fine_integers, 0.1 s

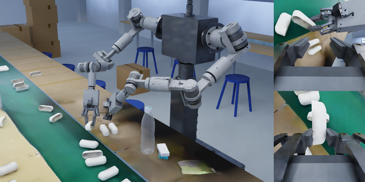R 584 -119 84, 28 37 -88, 77 -63 -2, 31. L 522 -40 170, 1 -76 -65, -42 -59 69, 55. Camera 1328 1478 926, -53 -78 -34, -83 56 0
58404,-11881,8401,-25768,-12138,-6265,3074,52169,-3957,17012,22348,-4850,2320,5516

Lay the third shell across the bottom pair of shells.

57387,-11681,9506,-22524,-16503,-7651,2583,52260,-3717,16764,22448,-4857,2321,5618
